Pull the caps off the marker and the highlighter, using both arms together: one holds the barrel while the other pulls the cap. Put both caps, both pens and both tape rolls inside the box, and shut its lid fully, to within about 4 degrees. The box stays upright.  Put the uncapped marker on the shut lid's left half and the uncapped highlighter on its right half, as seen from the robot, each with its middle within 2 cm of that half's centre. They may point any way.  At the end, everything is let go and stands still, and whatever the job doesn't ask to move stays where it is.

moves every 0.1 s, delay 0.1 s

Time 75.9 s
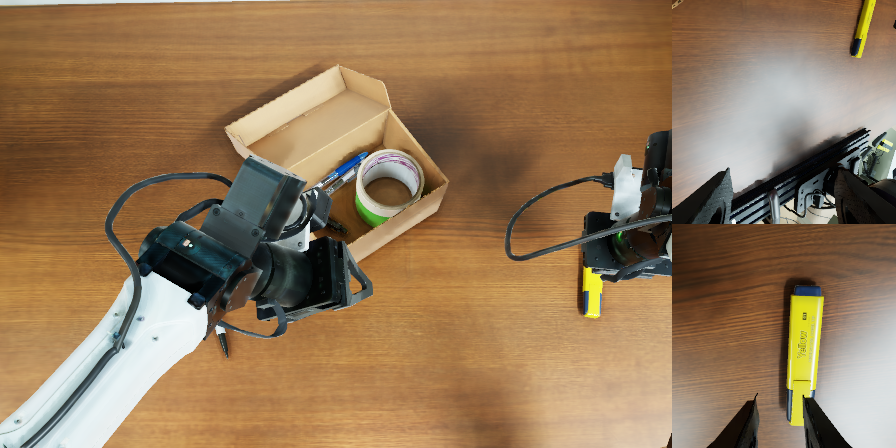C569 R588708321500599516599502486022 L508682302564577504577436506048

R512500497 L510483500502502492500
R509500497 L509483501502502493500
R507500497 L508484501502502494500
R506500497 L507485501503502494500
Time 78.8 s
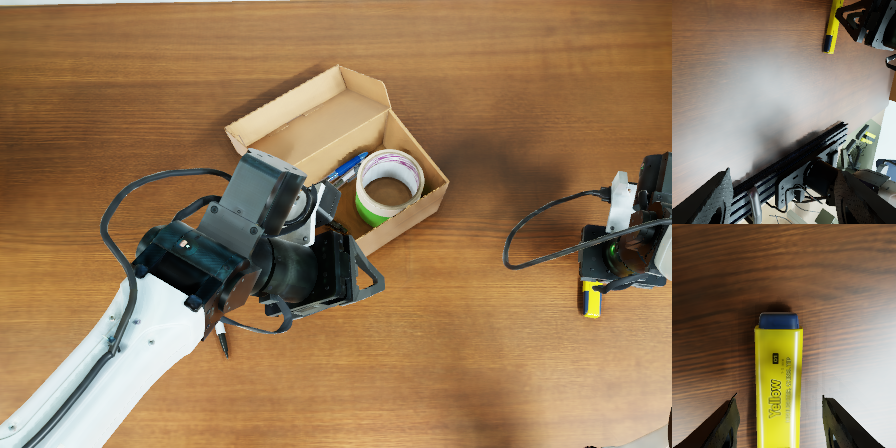C569 R593722323503598519599500484041 L511677302570571503571430504048

R498515499496499501500
R497512498497499501500
R497510498497500501500
R497510497497500501500
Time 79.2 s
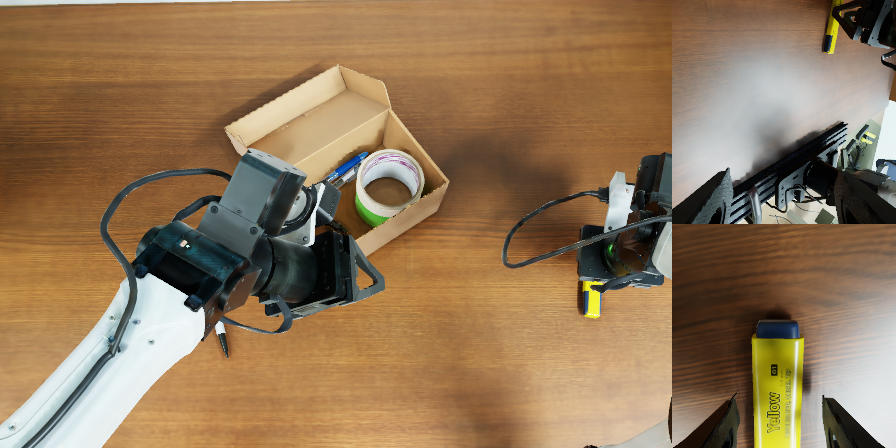C569 R593723324504598519599500484041 L511677302570571503571430504048

R497510496496500501500
R497510496496500501500
R497508497497500501500
R497504499
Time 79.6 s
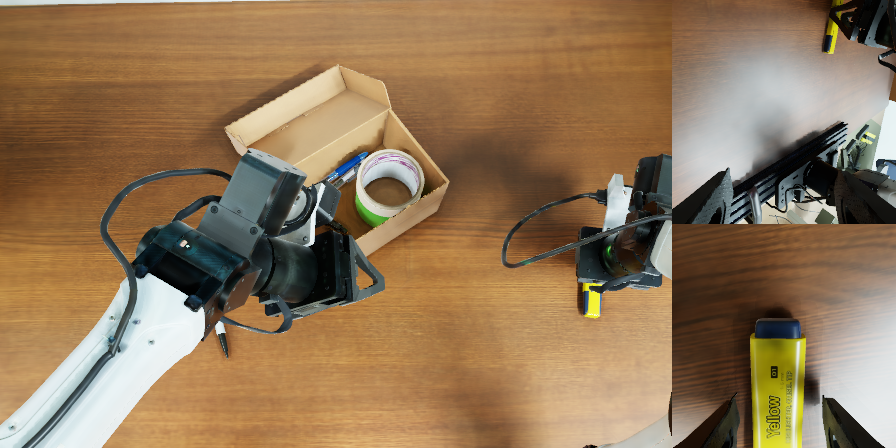C569 R593725323503598517599500484041 L511677302570571503571430504048

R498501500
hold
hold
R499500500500500501460
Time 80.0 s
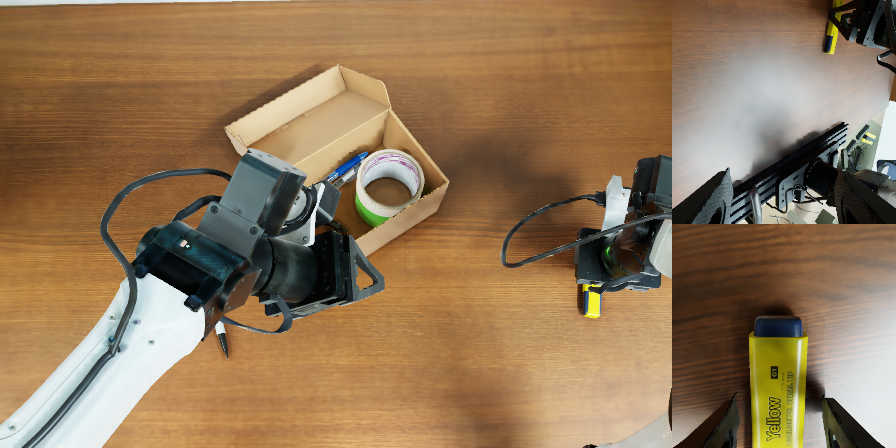C569 R593726323503599517599500484041 L511677302570572503571430504048

R499500500500500501460
R500500500500500500477
R500500500500500500477
R500500500500500500477
R501493503
R502485505501500500490
R496465508503499501490
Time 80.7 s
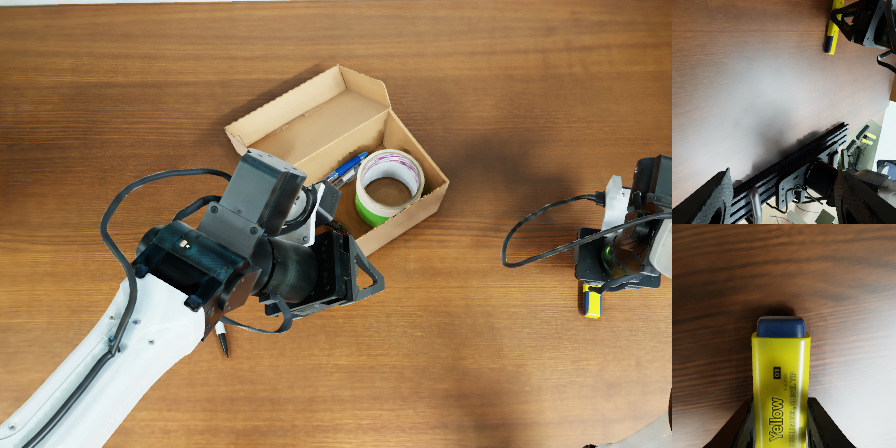C569 R592726323502599516599500484024 L511677302570572503571430504048

R491446512505498502490
R479443516509497505490
R469449520512497508490
R459461513509496512490
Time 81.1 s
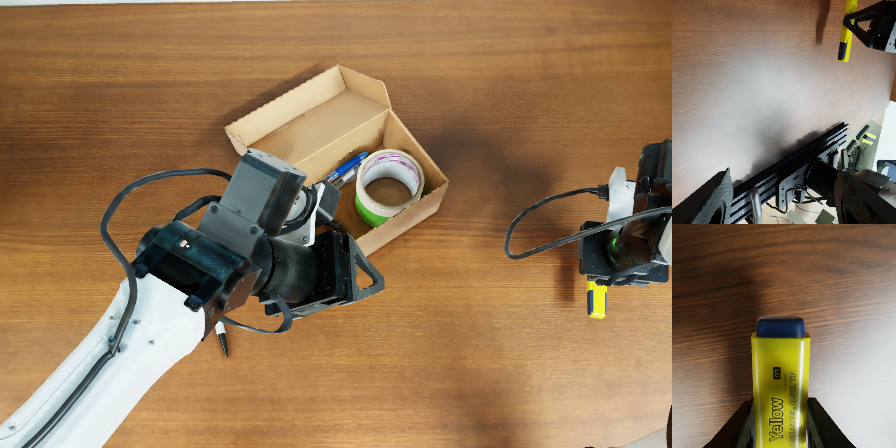C569 R589716321499599513599503486024 L511677302570572503571430504048

R466472509507498511490
R464471510508498512490
R461469509508498514490
R454467508508497516490
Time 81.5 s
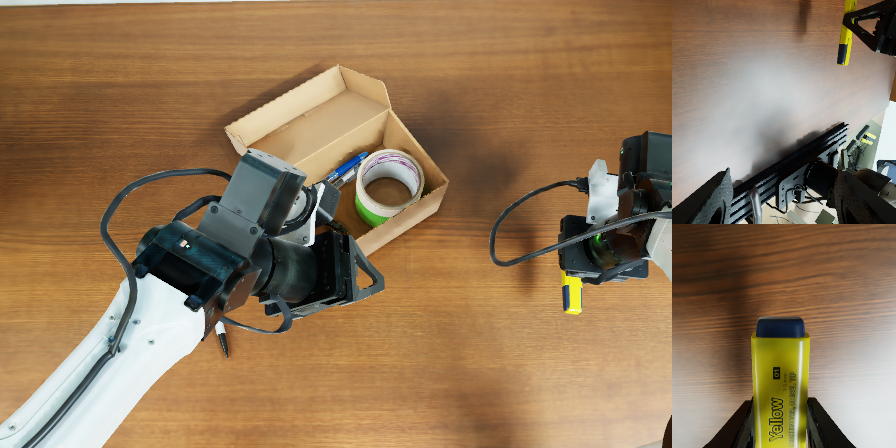C569 R578711321489599513599513489024 L511677302570572503571430504048

R463470510508498513490
R461469509508498514490
R458468507507497515490
R452466506507497517490
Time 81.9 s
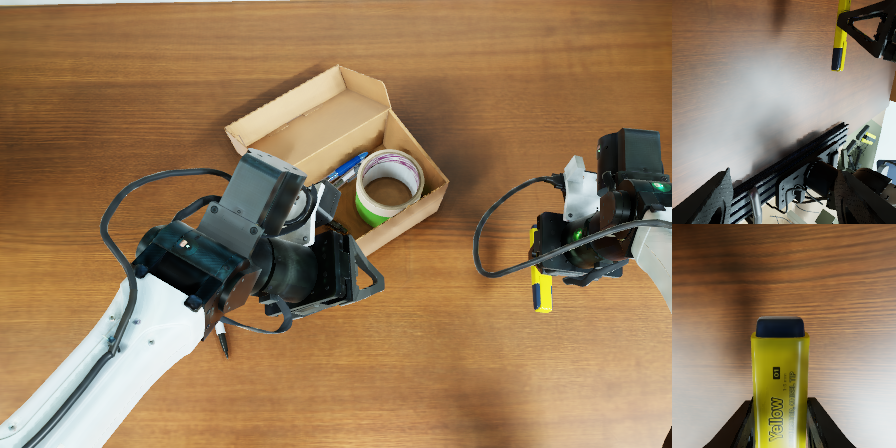C569 R567707320477596514597524492024 L511677302570572503571430504048

R461469507507498514490
R460469506507498515490
R458468505507498516490
R452465503506497517490
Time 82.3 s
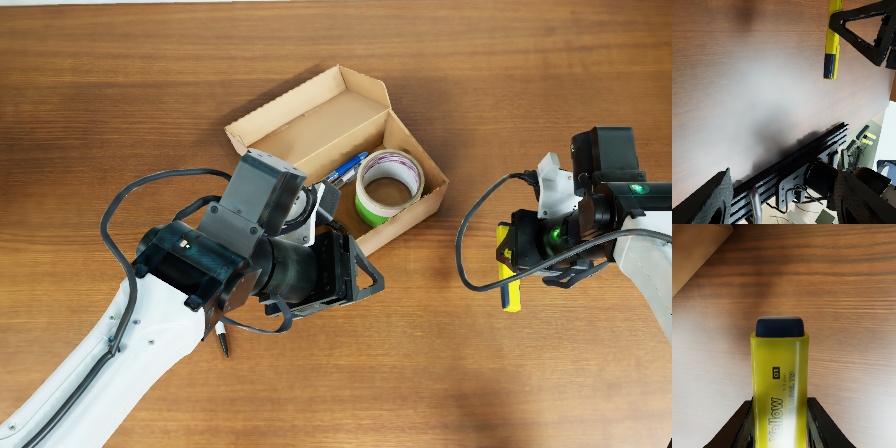C569 R555703319465593513593536494024 L511677302570572503571430504048

R460468503506497515490
R459468504506497516490
R457467504507497517490
R451465503507497518490
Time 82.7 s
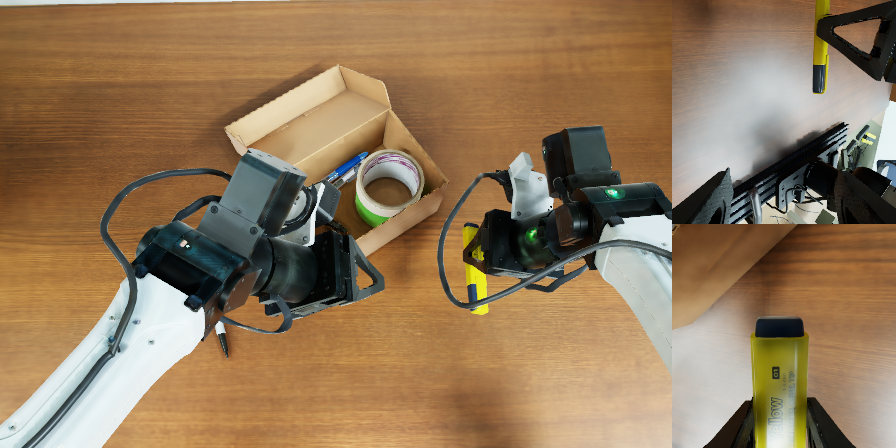C569 R544699318454588512589546497024 L511677302570572503571430504048

R460468502506498516490
R464470500504498515490
R468473499504498514490
R468473498504497513490
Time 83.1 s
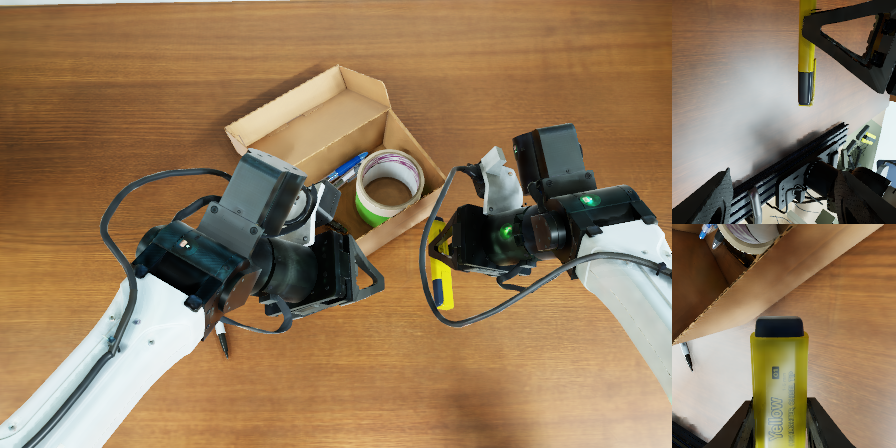C569 R533695318444582513582557500024 L511677302570572503571430504048

R472475498503498512490
R476477498503498511490
R483479499504498509490
R485480498503498508490
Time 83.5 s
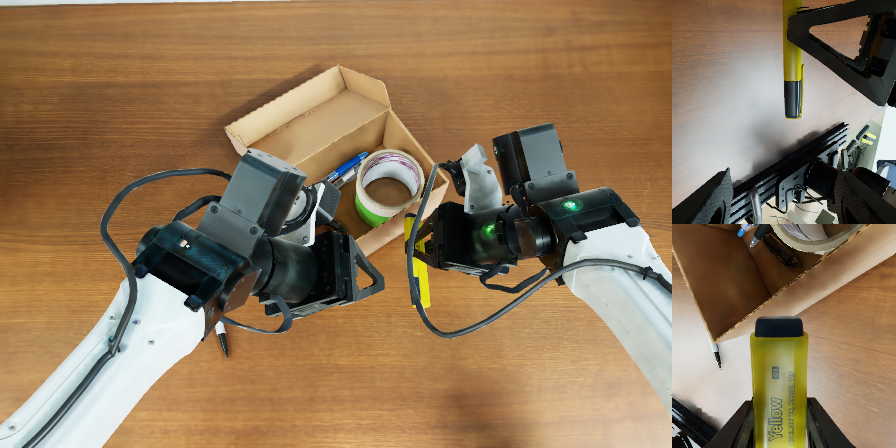C569 R526693318438577512578563501024 L511677302570572503571430504048

R485481497503498508490
R484481497504498508490
R484482497504498508490
R485483496503498508490
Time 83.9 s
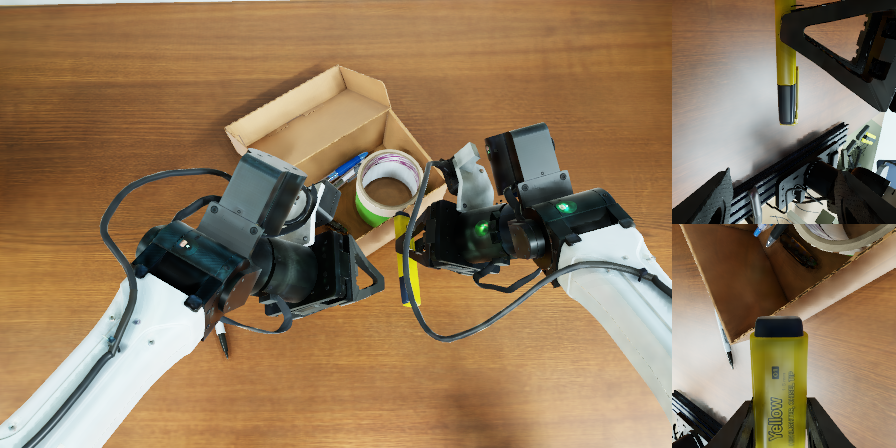C569 R523691318435575512576565501024 L511677302570572503571430504048

R486485494502498507490
R490486495502498506490
R492487495502498505490
R494487496503498505490
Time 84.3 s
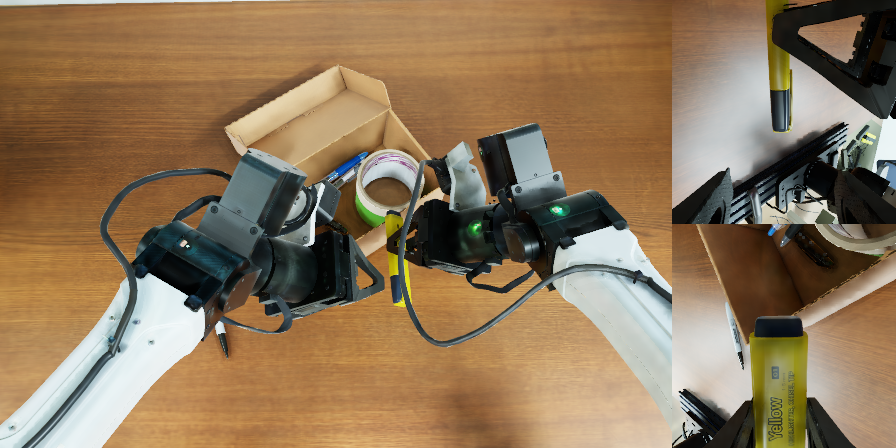C569 R520690318433573512574567501024 L511677302570572503571430504048

R494487496503498505490
R494487496503498505490
R495488496503498504490
R496489497503498504490
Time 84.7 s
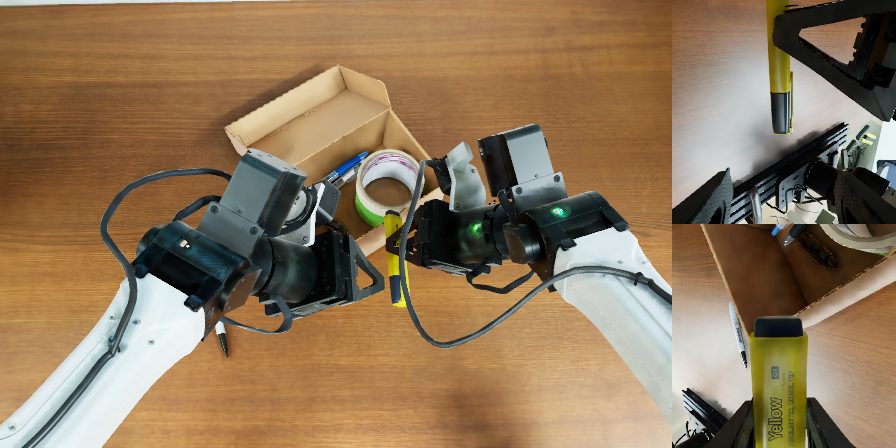C569 R520689317432572512573569501024 L511677302570572503571430504048

R497493498502499502490
R498497499
hold
hold
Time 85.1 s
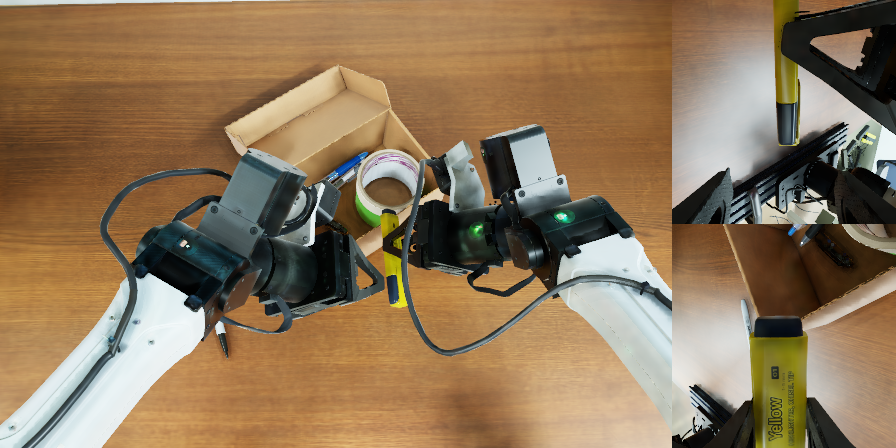C569 R519687317430570513571570504024 L511677302570572503571430504048

hold
L507509498500501501500
L512516497
L512520495497501502500
L508528494494500504500
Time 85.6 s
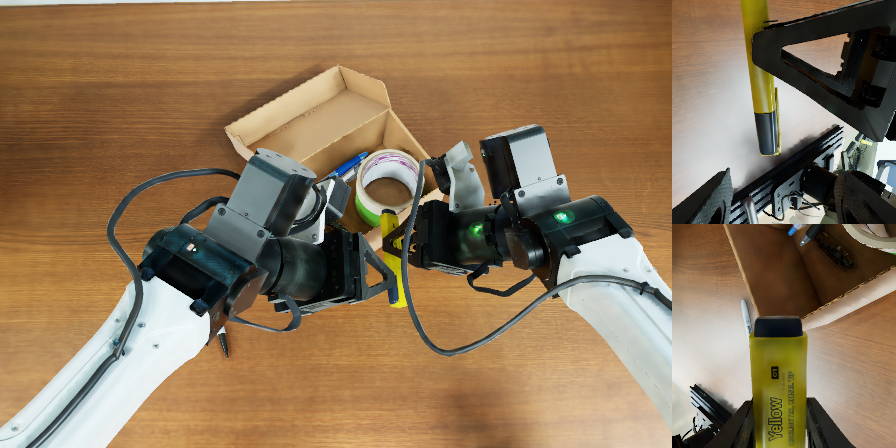C569 R519687317430570513571570504024 L515676303572570506570428500048

L507531495494499504500
L507529495495499504500
L505527495494499504500
L502525495494500504500
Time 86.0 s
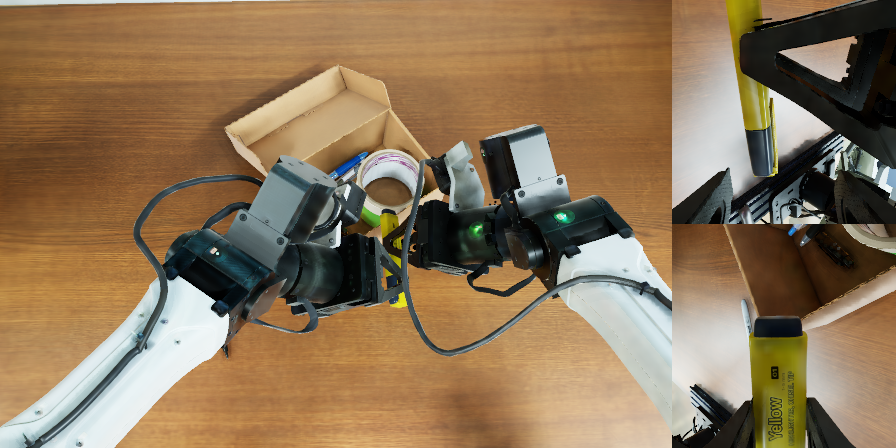C569 R519687317430570513571570504024 L518680303572570505570428500048

L502523496495499504500
L503521497496499503500
L503521498496499503500
L502522499496499503500
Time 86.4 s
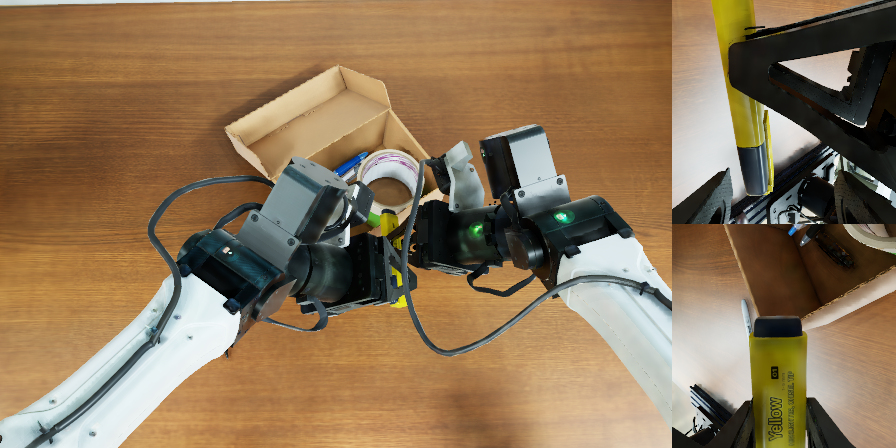C569 R519687317430570513571570504024 L521681304572569506569428501048

L501522497496500504500
L500519497496500504500
R499499498 L499518496497500503500
R499499498 L498516497497500503500
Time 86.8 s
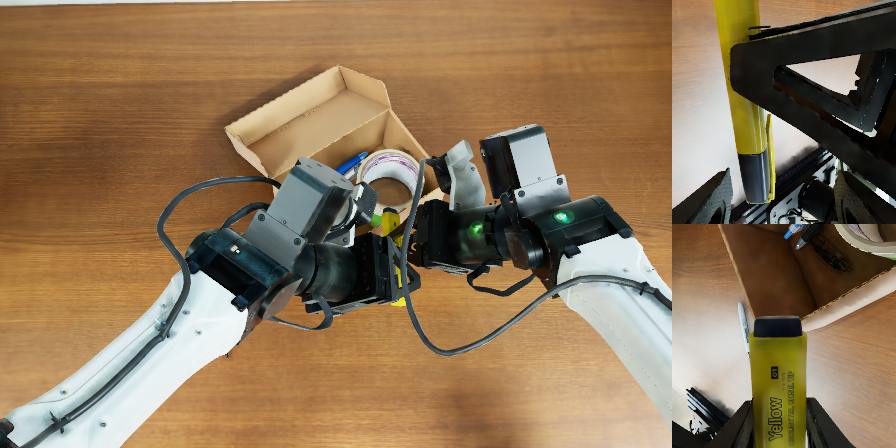C569 R519687317431571514572569504024 L522683304572570505570428501048

R499499498 L498515497497499503500
R499499498 L498515497497499503500
R499499498 L498514496497500503500
L498511497498500502500
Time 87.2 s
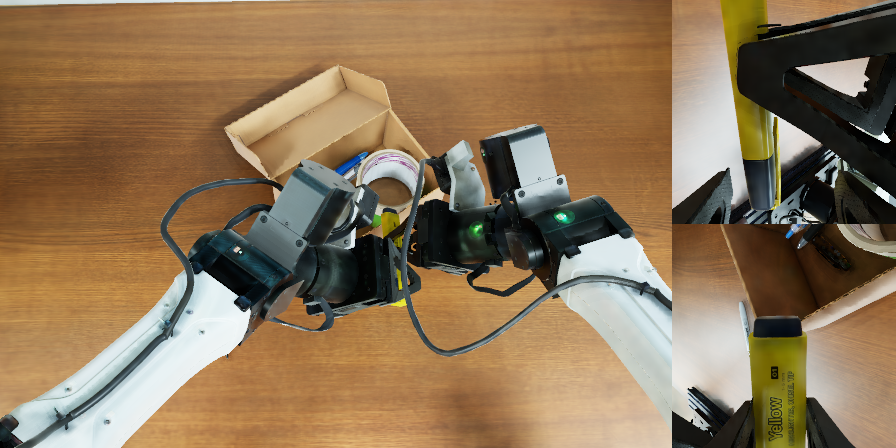C569 R519687317430570513571570504024 L522684304571570504570429502048

L498505498
R501502500 L499502498
R501502501
R501502501
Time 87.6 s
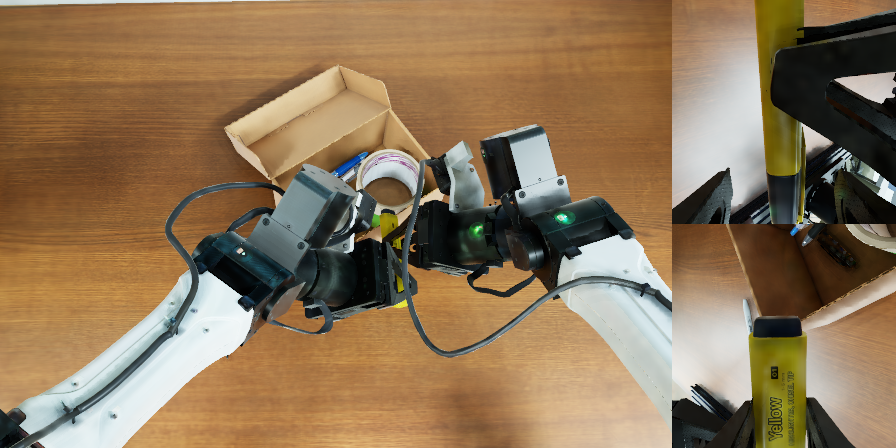C569 R519687317429570513571571504024 L521687303570572504572430504048

hold
hold
hold
hold
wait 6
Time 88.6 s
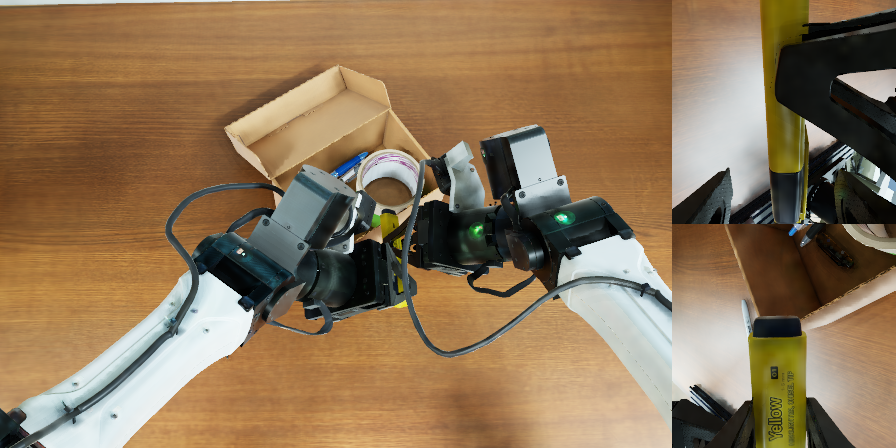C569 R519687317430570513571570504024 L521687303570572504572430504048

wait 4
L501498500500500500460
L501499500500500500460
L501498500500500500474
L500499500500500500486
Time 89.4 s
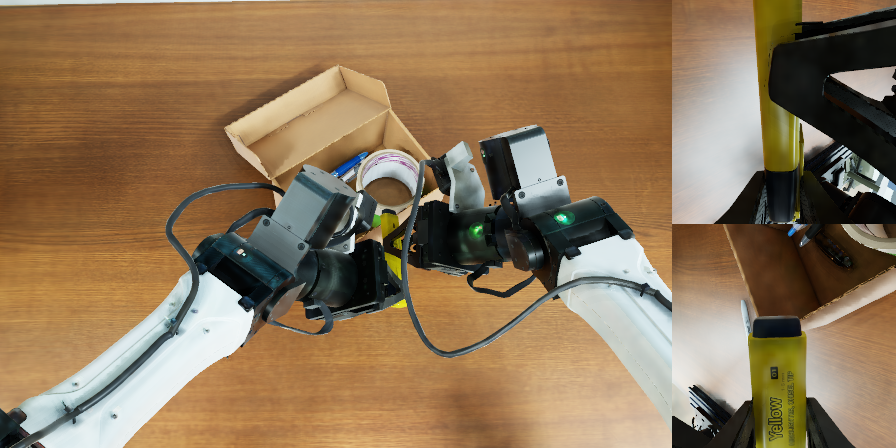C569 R519687317430570513571570504024 L521687303570571504571430503015

L500499500500500500486
L500499500500500500486
R500497511501500501490 L500502490499500501490
R500494520 L500504481
R500492525502501501490 L500505476498501501490
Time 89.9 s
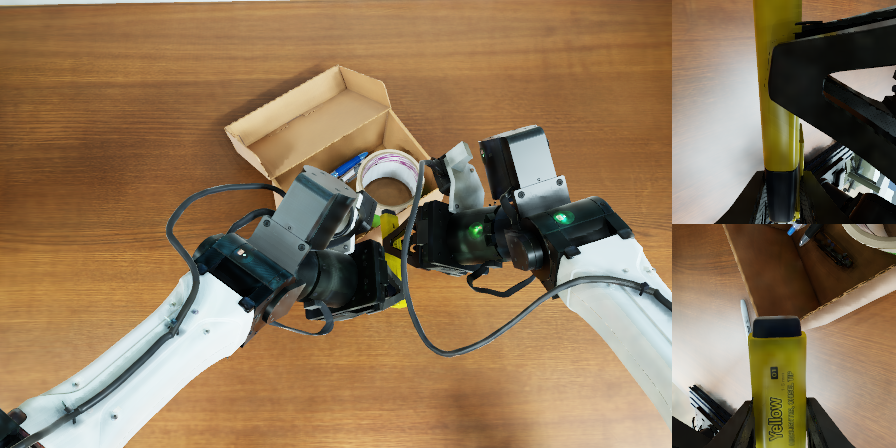C569 R519687317430570513571570504024 L521687303570572504572430503015

R501488532505501501490 L502502472498503500490
R504487537507503499490 L504502468497505499490
R506488539508505498490 L506502464496507498490
R508488540508507497490 L508501463494508497490
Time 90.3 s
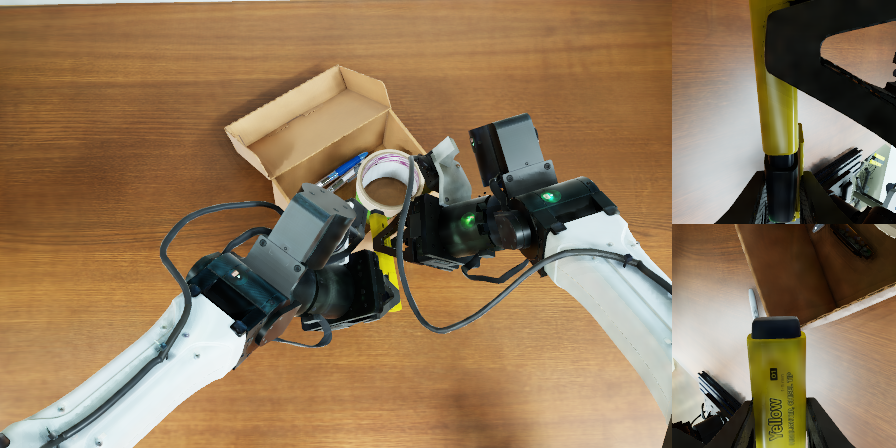C569 R516688319428569507569572504024 L520688300567574509574433504015

R506491525505504499490 L503500480496503498490
R503496519502502499490 L501499487497500498490
R503498518 L500498489
R502498518501501500490 L501496490
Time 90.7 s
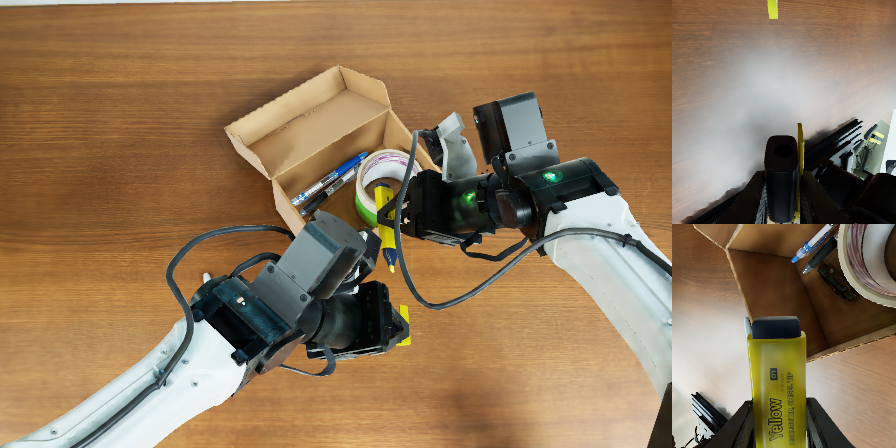C569 R517687326429570512571571505024 L522688292569573503573431502015

R502498515 L501495492500499498490
R502496513 L500498494
R503494511 L499500497
R503493511
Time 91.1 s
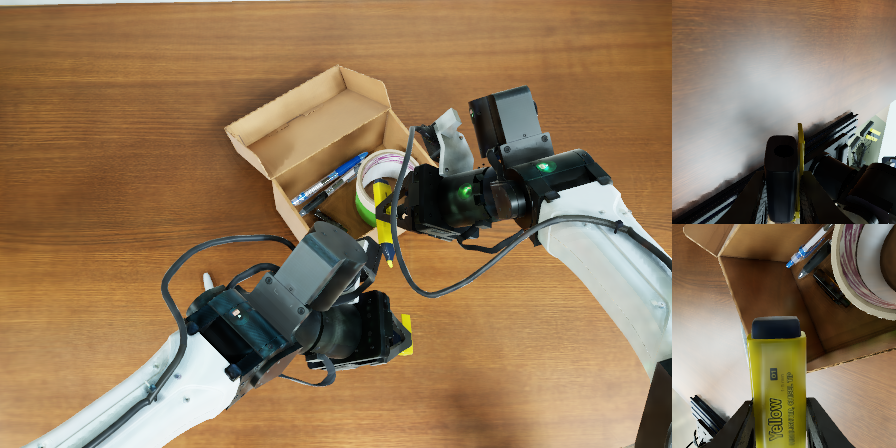C569 R517689327430570511571570503023 L522686290570572503572430502015

R503493510
R503493510
R503493510
R502494507
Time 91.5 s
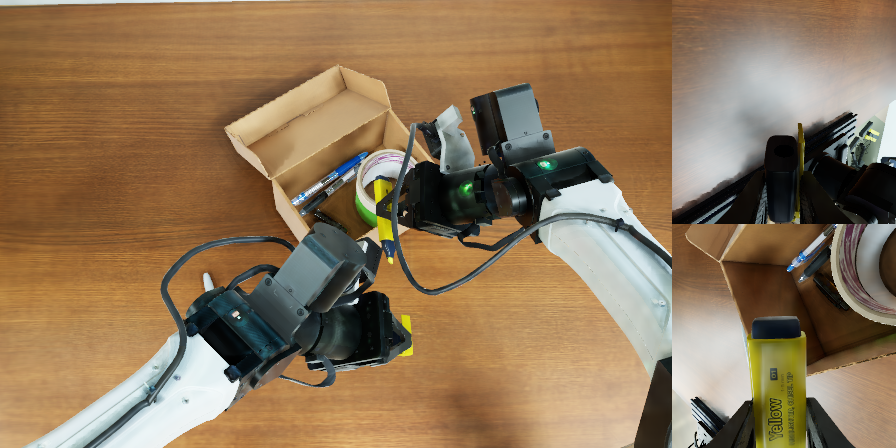C569 R517688329430570512571570504023 L522687290570571503571430503015

R501497503
hold
hold
hold
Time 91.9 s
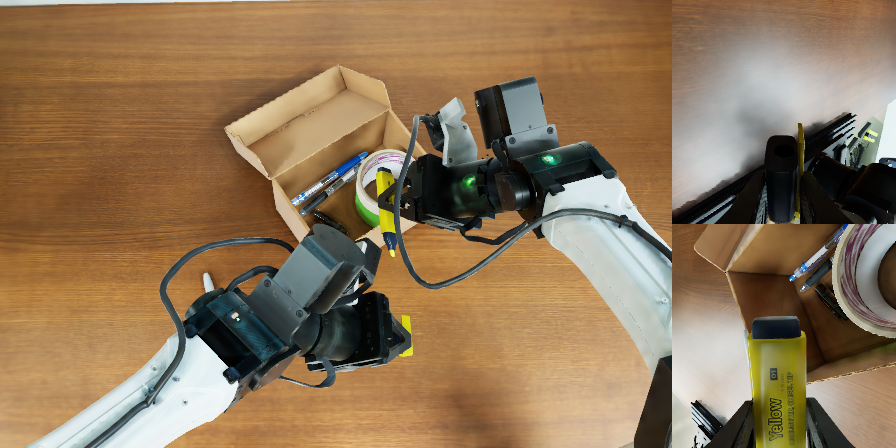C569 R518687330430570513571571505023 L522687290570571503571430503015

hold
R509497503500501498490 L498496512500496503490
R518495506501501496490 L495492523500492506490
R529495510503500491490 L492492535499487510490
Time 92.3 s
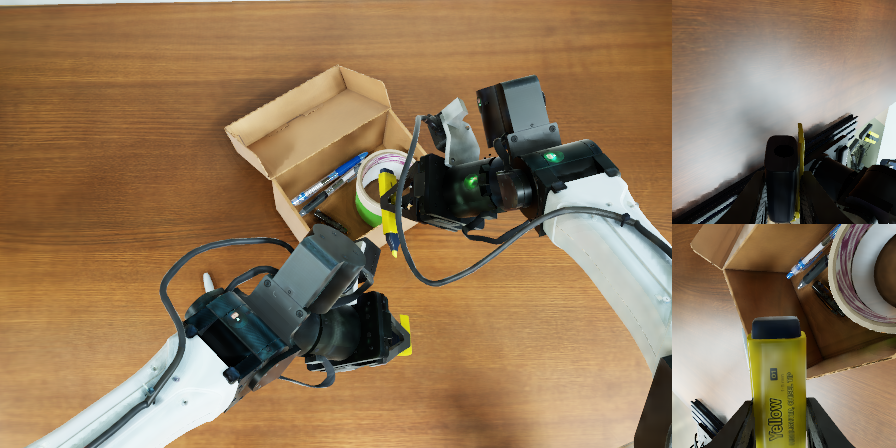C569 R518687330430570512571570504023 L522687290570572504572430503015

R535497511505498488490 L490493545498483513490
R534501513507495485490 L485499548497480516490
R531503514508492484490 L484500550498479517490
R526504515508490483490 L483500550498479517490
